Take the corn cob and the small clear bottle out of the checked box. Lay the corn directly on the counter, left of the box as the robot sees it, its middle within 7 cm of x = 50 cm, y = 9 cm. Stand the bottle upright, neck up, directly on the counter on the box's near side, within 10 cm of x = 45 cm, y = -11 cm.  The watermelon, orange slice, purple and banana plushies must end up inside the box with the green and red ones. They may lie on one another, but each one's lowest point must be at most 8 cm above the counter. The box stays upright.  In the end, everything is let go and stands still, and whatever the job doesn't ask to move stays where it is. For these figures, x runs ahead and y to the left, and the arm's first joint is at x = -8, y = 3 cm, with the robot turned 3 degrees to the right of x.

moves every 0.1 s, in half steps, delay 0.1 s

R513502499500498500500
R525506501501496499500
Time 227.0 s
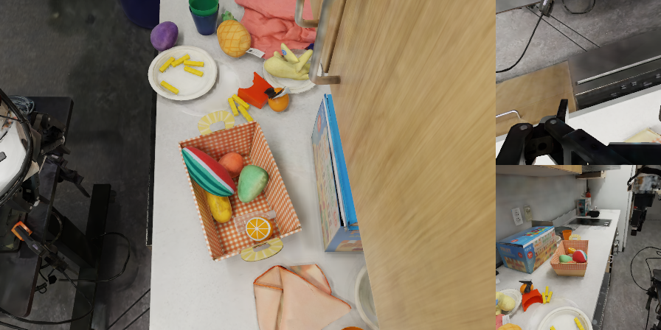C562 R420661326501599511522489597088e309557349

R562512501504490499495
R596516503504484499495
R636522502507478499491
R666530500510474499495
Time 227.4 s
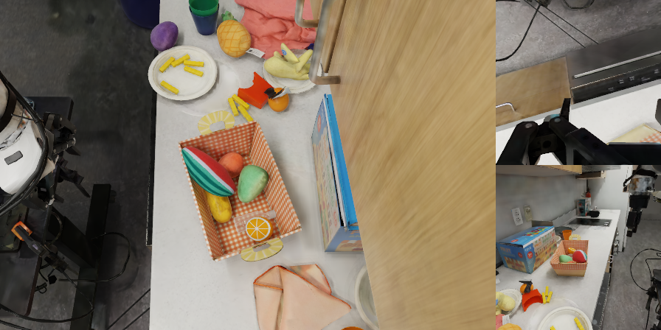C562 R426662327503599511518489598083e316556348

R684538497511472501491
R693544494510472502495
R699546492510470502490
R700544493508470500495
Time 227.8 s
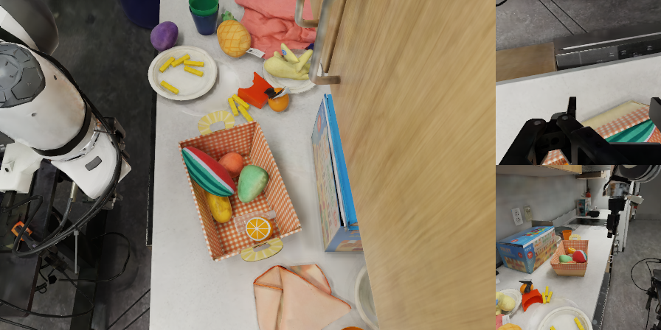C562 R449666328502599516505484598073e340555345

R696542494508470500491
R689538495508470500500
R672532497508472500492
R657528499508474500500
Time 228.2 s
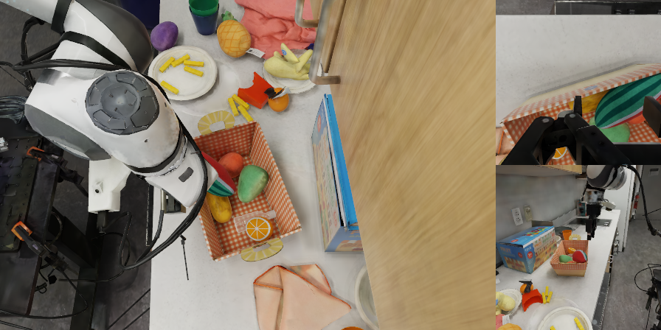C562 R475673328501598519492481598063e367561345

R629520500508478500495
R606516499508482500500
R581508498508486500500
R562504498508488500500
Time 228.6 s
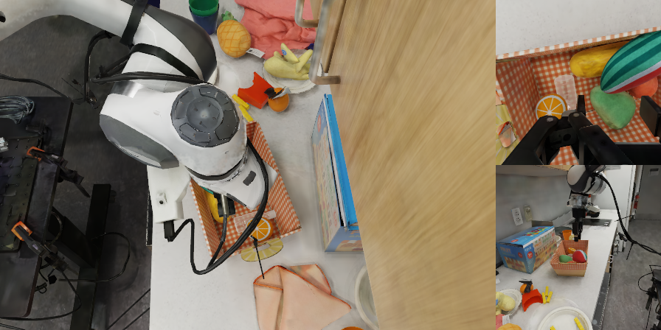C562 R492677328499598521483479596058e383571345

R543498500508492500500
R528494499507494499500
R518492500507496499500
R511492501507496499500
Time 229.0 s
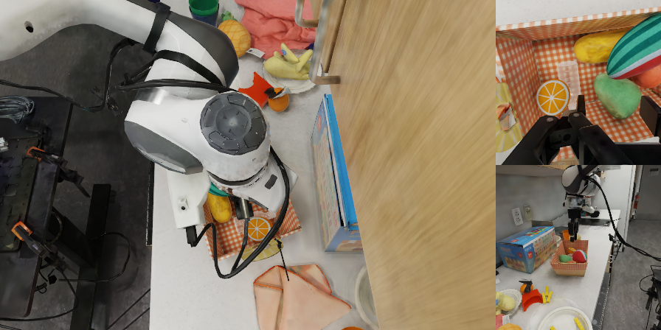C562 R497678328498598522480478596058e388575344

R508492503506496500500
R507492502506496500500
R507494502
R506496500
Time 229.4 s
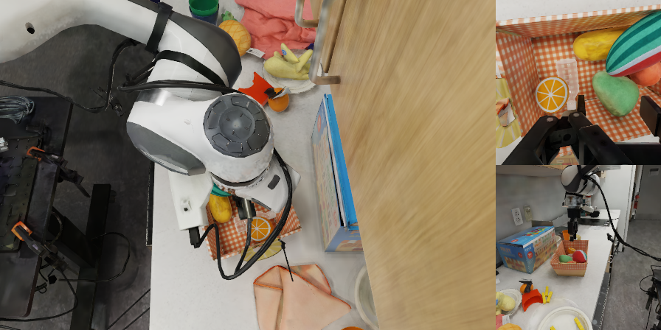C562 R498677328498597523479477595058e389576344

hold
hold
hold
hold
